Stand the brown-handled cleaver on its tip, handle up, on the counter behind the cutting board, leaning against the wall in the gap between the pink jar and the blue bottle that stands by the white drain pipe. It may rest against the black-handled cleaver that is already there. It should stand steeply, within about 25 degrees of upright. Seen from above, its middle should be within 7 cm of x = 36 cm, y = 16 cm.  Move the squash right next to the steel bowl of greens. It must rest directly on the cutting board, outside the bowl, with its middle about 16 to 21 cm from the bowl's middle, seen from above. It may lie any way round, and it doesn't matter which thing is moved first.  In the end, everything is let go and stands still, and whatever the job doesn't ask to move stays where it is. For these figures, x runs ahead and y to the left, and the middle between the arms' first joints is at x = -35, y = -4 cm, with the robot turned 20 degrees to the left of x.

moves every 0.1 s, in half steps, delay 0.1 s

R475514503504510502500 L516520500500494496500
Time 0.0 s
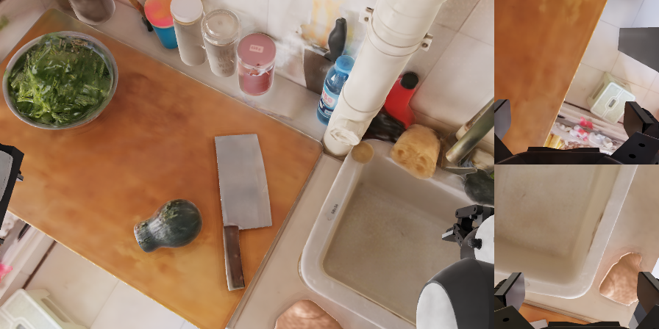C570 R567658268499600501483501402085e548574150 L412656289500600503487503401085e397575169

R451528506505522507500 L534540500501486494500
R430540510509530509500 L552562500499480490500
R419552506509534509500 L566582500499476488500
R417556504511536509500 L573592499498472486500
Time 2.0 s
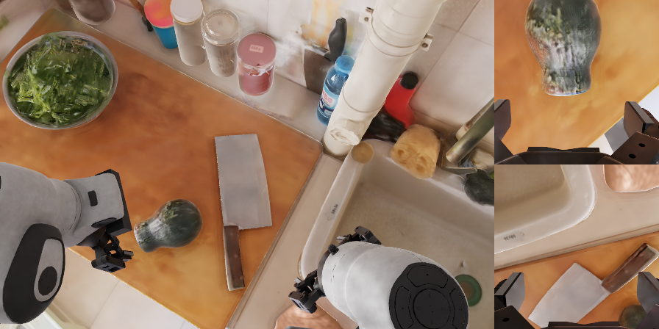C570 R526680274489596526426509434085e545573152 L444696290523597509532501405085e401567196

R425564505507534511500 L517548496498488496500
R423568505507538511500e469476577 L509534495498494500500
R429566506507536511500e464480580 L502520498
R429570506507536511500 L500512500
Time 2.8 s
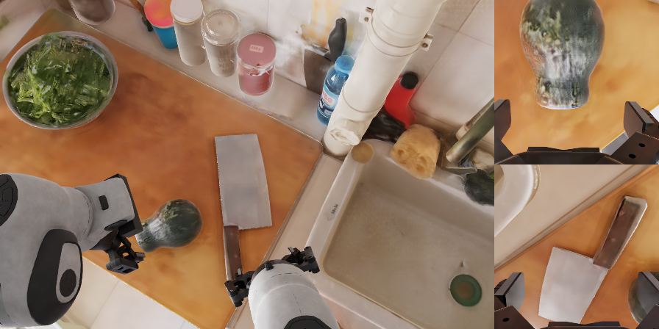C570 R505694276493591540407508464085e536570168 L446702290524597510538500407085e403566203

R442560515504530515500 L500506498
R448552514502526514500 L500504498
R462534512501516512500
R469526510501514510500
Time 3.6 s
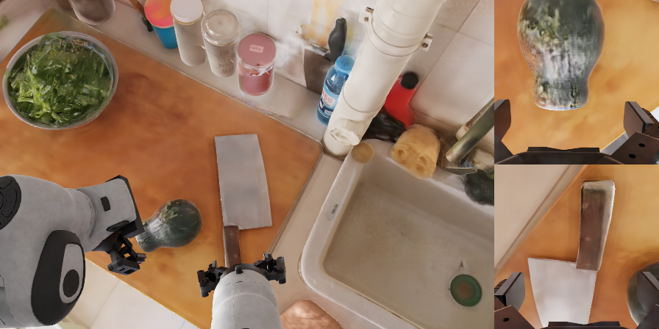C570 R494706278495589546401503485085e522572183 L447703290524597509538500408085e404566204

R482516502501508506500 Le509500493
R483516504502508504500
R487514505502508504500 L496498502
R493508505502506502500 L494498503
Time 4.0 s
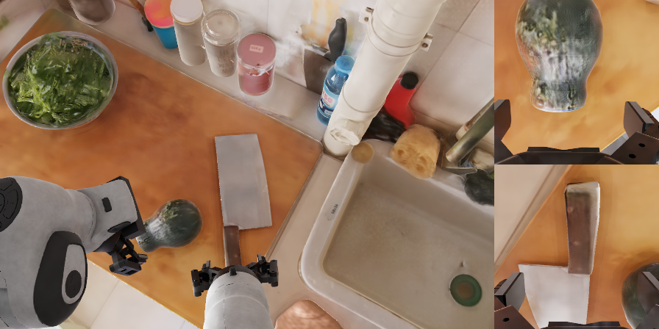C570 R492708278495589546401501488085e520573185 L447703289524597509539499408085e405566204

R497504506 L496498502
R500502504
hold
R502502502 L502498498
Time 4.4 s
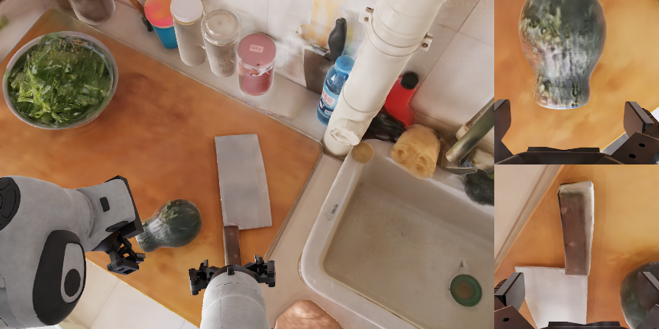C570 R491709278495589546401500490085e519574186 L446703290523597510538500408085e405566204

R504502502 L502496498
hold
hold
hold
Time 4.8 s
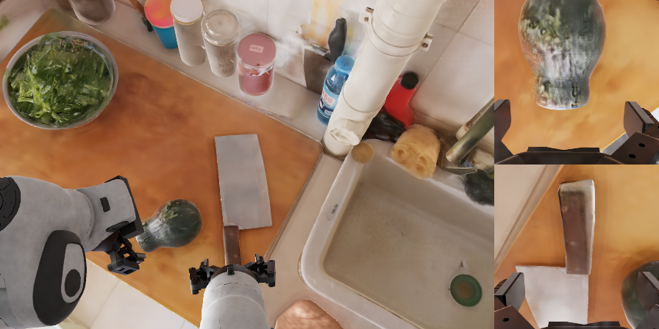C570 R491709279495588547400500490085e518574186 L446703290523597510538500408085e405566204

hold
hold
hold
hold
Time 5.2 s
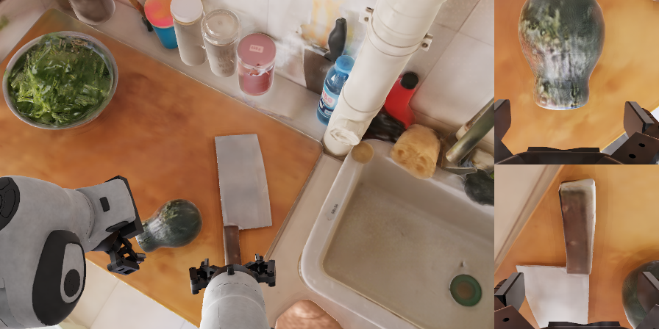C570 R491709279495588547400500490085e518574186 L447703290524597510538500408085e405566203

hold
hold
R498524518500500500475 L503524508
R496546538500500500475 L508546517
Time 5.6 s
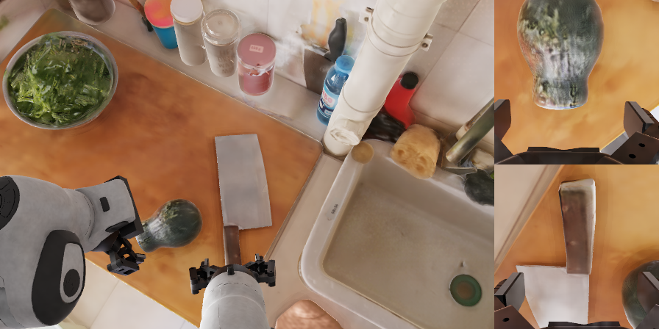C570 R491709279495588547401500490081e517575188 L447703289524597509538500408085e405566205

R496560552500500500479e460532600 L509562525
R499562558500502500488e457538604 L515580528
R497558556e461538592 L519588526
R494552548 L519588524
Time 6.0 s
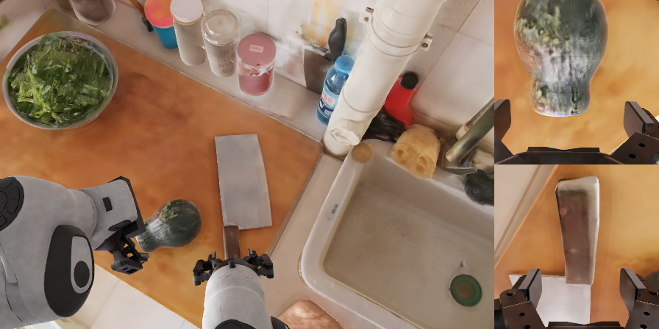C570 R491716283495588547400499491060e514577197 L448708290526596509538498408085e408566211

R492536535 L514572522504502504500
R491530527 L510562521503502506500
R489524521 L506552521503502506500
R492522519 L506546519505500507500
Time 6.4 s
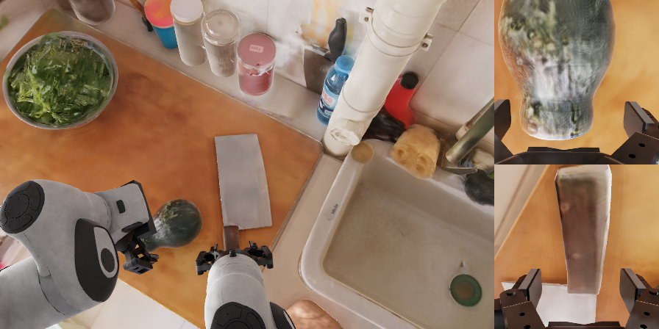C570 R491723287495588546400500490060e510581206 L450717291527596507538497407085e413569223

R494520519 L504542517505500507500
R496516520e493516527 L502538514505500507500
R496514520e495514528 L503538512505500507500
R498512520 L501536512505500507500
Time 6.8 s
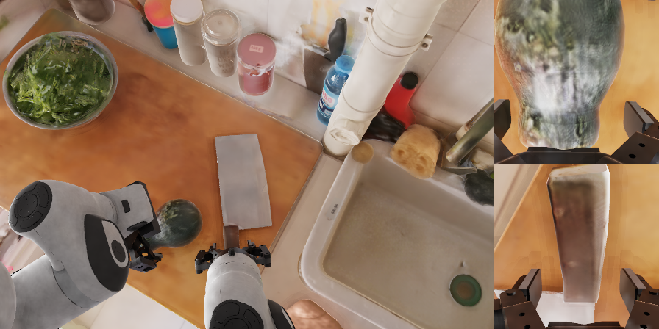C570 R490725288495589546400499491060e509583208 L451720292527596508538497407085e416570228

R497512522 L501536512505500509500
R500510520 L499534512505500509500
R500506518 L497528512503500508500
R500504514 L495524509503500508500
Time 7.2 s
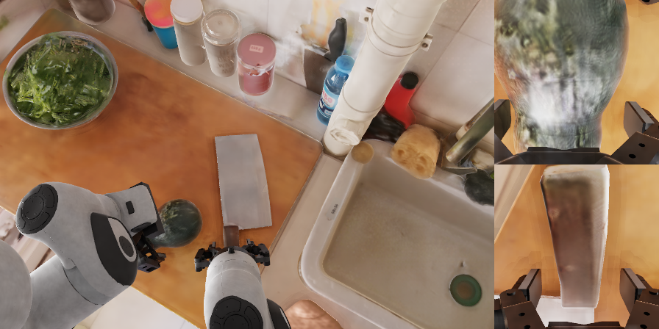C570 R490727289495589546400499491060e509584211 L452723293528596508538497407085e417571231

R500500514 L493520509505500509500
R501500512 L491516509505500509500
R501500512 L491516509505500509500
R501500512 L491516507505500509500
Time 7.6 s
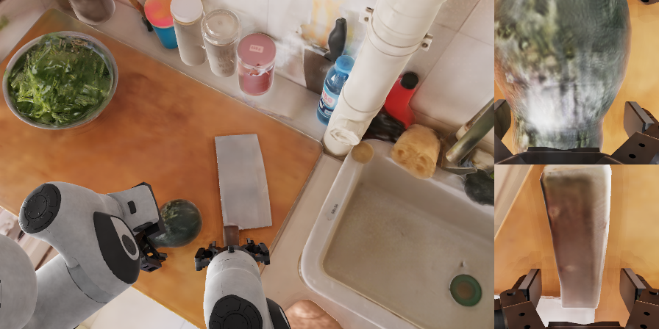C570 R490727290495588546400499491060e508585212 L452724293527596508538497407085e418572232

R499500508 L493514505503500506500
R500500504 L498512502
L500506502
hold
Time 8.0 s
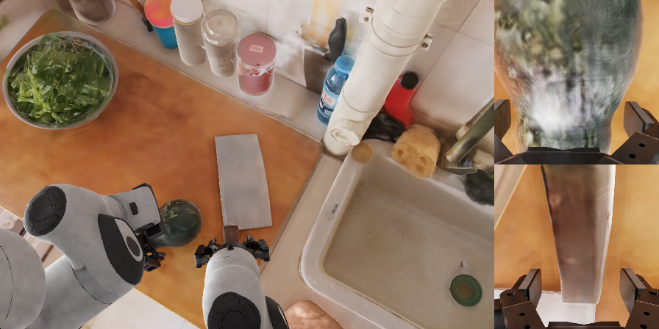C570 R490727291495588547400500490060e508585212 L451726294524597509538499407085e419573234

hold
L500496500
hold
hold
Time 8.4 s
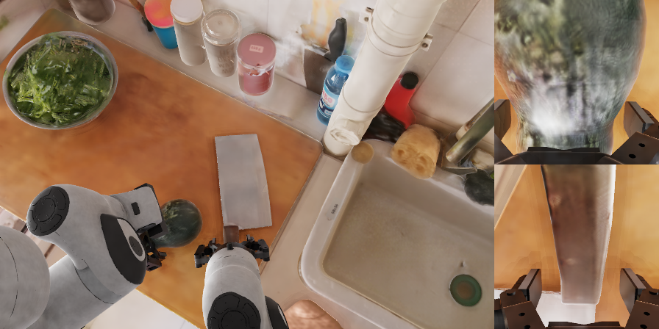C570 R490727291496588547400500490060e508585212 L452726294524597509538500407085e420573235

hold
hold
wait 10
L498500496
R500500498498500500460 L498500496500500500460
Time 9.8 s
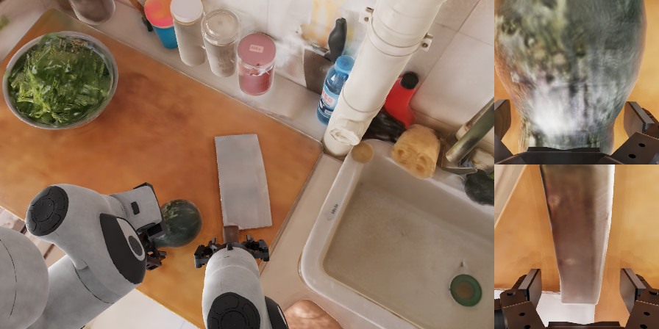C570 R490727291495588547401500490060e508585212 L452726294524597510538500407085e419573234

R502500498498500500460 L498500498500500500460
R502500498498500500460 L500500498500500500460
R502500500498500500460 L500500500500500500460
R500498500500500500461 L502500500500500500460
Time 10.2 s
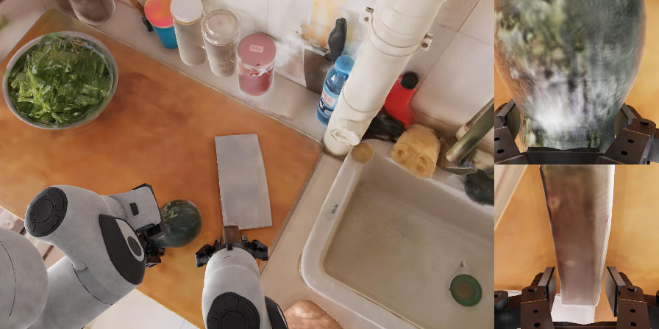C570 R490727291496588547401500490035e508585212 L451726294524597510538500407065e419573234

R500498500500500500469 L502500500500500500460
R500498500500500500469 L502500500500500500460
R500498500500500500469
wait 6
R502478516498494496490 L495472507
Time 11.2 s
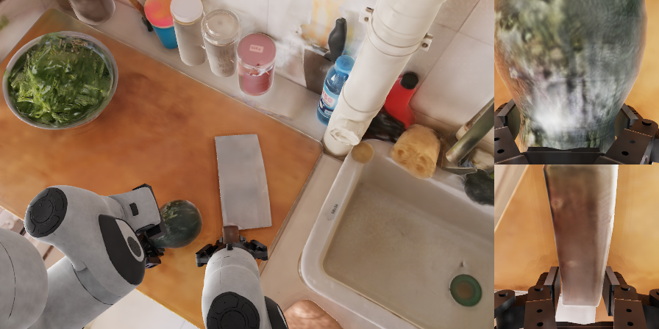C570 R490727291496588547401501490032e508585211 L451726294524597510538500407065e419573234

R502458534499488490490 L490446513500496500490
R501446542498480486490 L474426529500488500490
R496438548500476484490 L461412542500480496490
R493440545500472482490 L450408548500474496490
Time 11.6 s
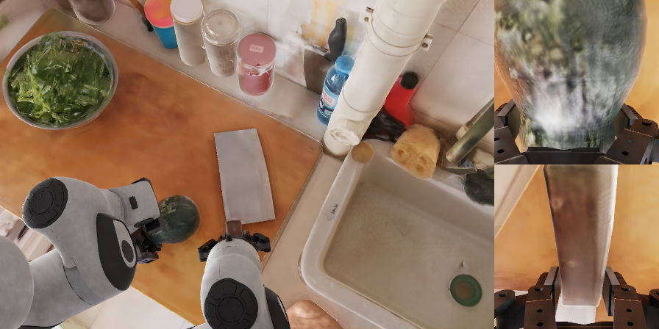C570 R492724294499590544401507484032e508584208 L450722297522597510538501408065e417571231

R492456533501478488490 L460428533500480496490
R492460531502478486490 L451450539498478496490
R496462534500476484490 L442470546498474496490
R499456540500472480490 L432482560498470498490
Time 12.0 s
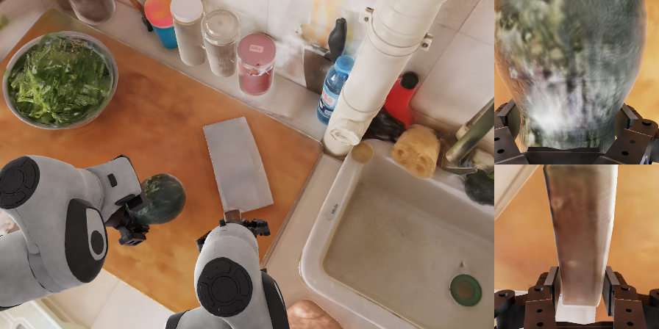C570 R492718297501591542404514474032e509581203 L444713303522597513547501412065e411569225

R495462540502476484490 L445486554498476498490
R497460542504476484490 L446486566498476498490
R499458544504474482490 L445490574498474498490
R502454549503470478490 L438492585498472498490
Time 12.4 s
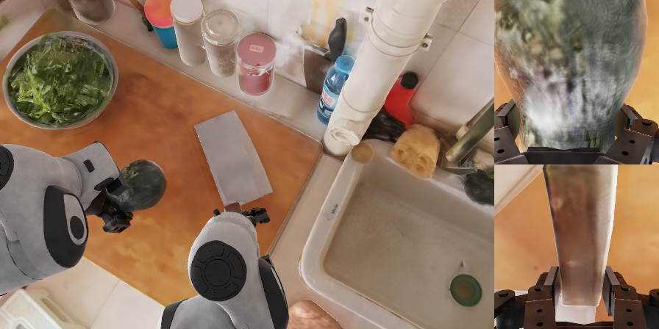C570 R493714300504591541409521463032e510580200 L435712308521597515556501417065e409569225

R499460544504476482490 L449496574498476498490
R499458546504476482490 L445504576496476498490
R500456548504474480490 L442510580496472500490
R502452551503470476490 L435514587496470500490
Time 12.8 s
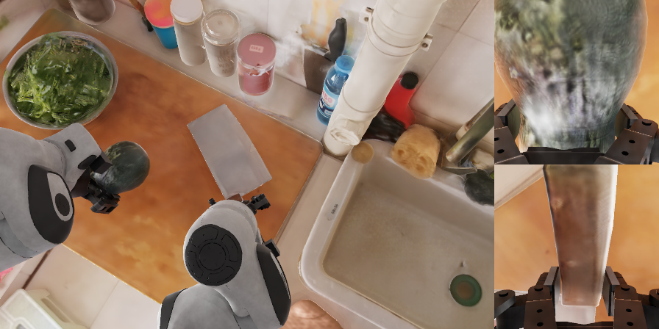C570 R494709303508592540416527453032e510579198 L427712317519596518565501424065e409570229

R499460546504476482490 L449510573498476500490
R500456550504474480490 L456534563498482498490
R502452555505470476490 L465556554498486498490
R504450555505470476490 L470564549498488498490
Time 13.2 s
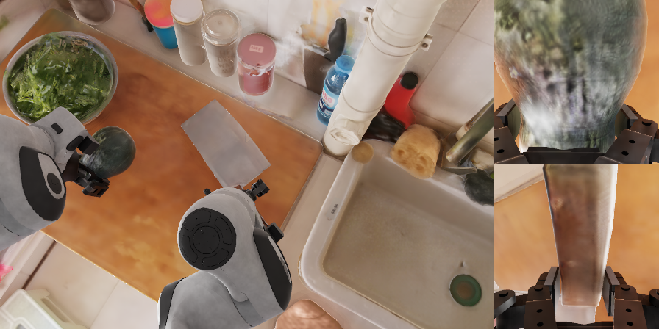C570 R495705307511592539425533443032e511579197 L420715324518597519572500431065e409572236

R505440561505466472490 L477560544500492500490
R508434567504462468490 L481550542502494500490
R512430572502456464490 L485536539504496500490
R511426576502454464490 L488524537506498501490
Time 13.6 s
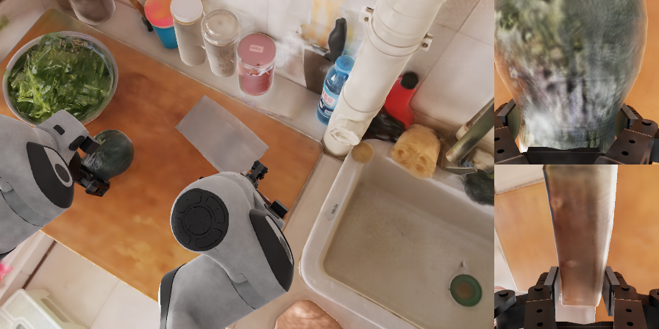C570 R498699312516591539440540431032e512578197 L418723325518597516575498434065e410576245

R513424576502454462490 L488512533506498501490
R515426576502454462490e491506505 L488504531506498501490
R515426576502454462490 L489502529506498501490
R517426579502454462490 L489502527506498501490
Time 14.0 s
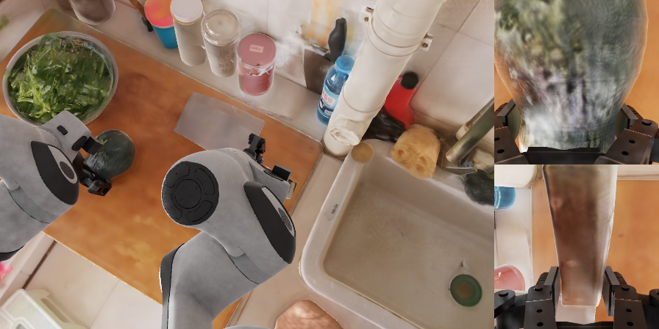C570 R501691319522588541464547419032e513578198 L418726327518597517575498434065e410578248

R521428581503454460490 L487502527
R522428583503452460490 L487502525
R524430583503452460490 L489502523
R524430583501454460490 L492500517
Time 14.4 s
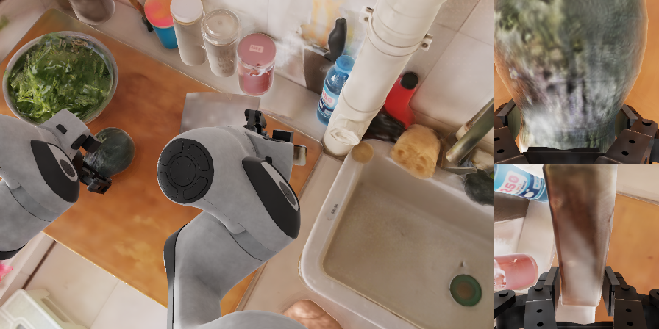C570 R505683327528585545491548413032e514577199 L417726328517597518575499434065e410578248

R523432581501454460490 L497500510
R522432583501454460490
R520436583501452462490
R518440583501452462490 L500500496
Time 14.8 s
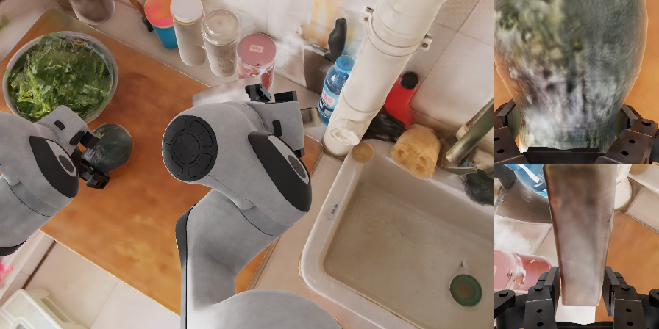C570 R510676335532581549519545413032e515577202 L416726330517597520576500435065e410579249

R518444583501452462490e492512531 L500500496
R518446585501452462490e492514533 L500500496
R518450587502450462490 L500500496
R517452593502450462490 L500500496
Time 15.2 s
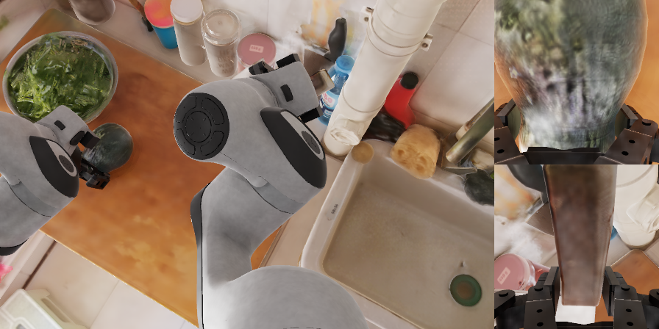C570 R516669343535577553544536418032e516578205 L416726330517597520576500435065e410579250

R519460595502448462490 L500500496
R519466597503448460490 L500500496
R521474597505448460490 L500500496
R519482597505450460490 L500500496
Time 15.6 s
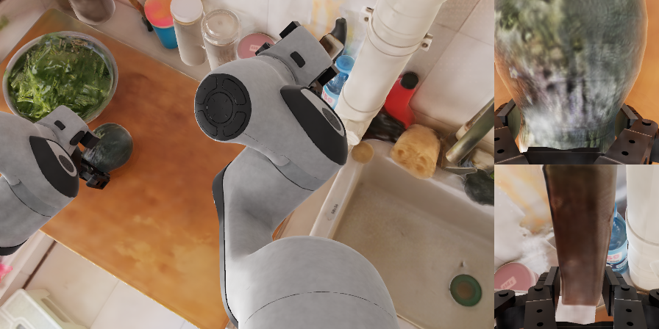C570 R522665353535573559567524430032e518578210 L416726330517597520576500435065e410579250

R507488577506462470490 L500500496
R503496573505464472490 L500500496
R498500568505466474490 L500500496
R496504568505466474490 L500500496
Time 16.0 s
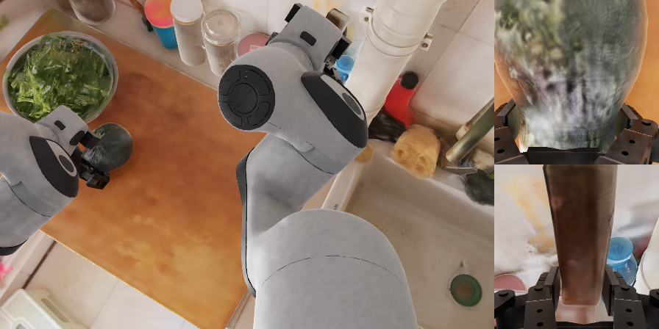C570 R527664360535569563580513442032e518580215 L416726330517597520576500435065e410579250

R495504560505472478490 L500500496
R493504556504474482490 L500500496
R490506551506476485490 L500500496
R488506549506476487490 L500500496
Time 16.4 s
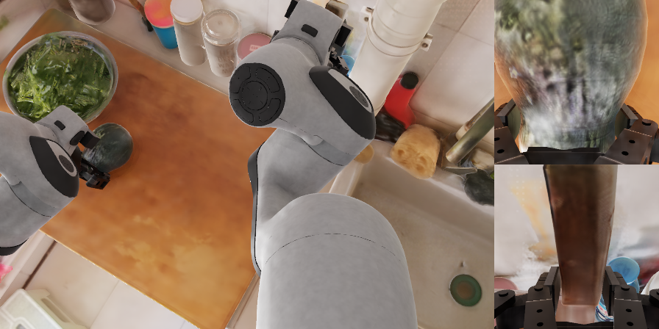C570 R529665365534567566586505450032e518582219 L416726330517597520576500435065e410579250

R488506547506478487490 L500500496
R491508545506478487490 L500500496
R491508545506478487490 L500500496
R487508541505480489490 L500500496
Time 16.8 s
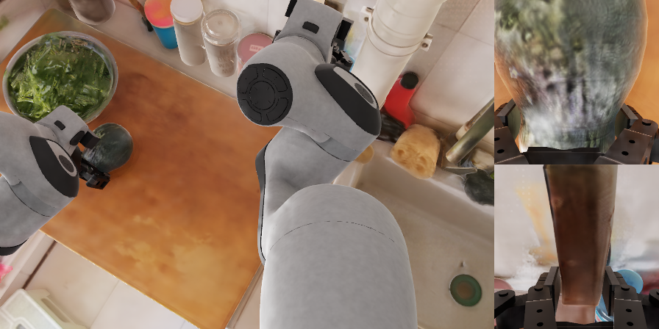C570 R530665367533566568589501455032e518583221 L416726330517597520576500435065e410579250

R486506537505484491490 L500500496
R482504532505486495490 L500500496
R480502530507488495490 L500500496
R480500530506488497490e486520518 L500500496
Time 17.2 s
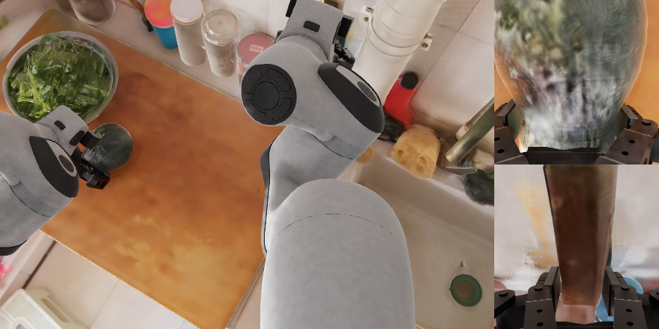C570 R531666369533565568591498458032e518584223 L416726330517597520576500435065e410579249

R481500528506488497490
R485502524504492496490
R490504517
R495502511
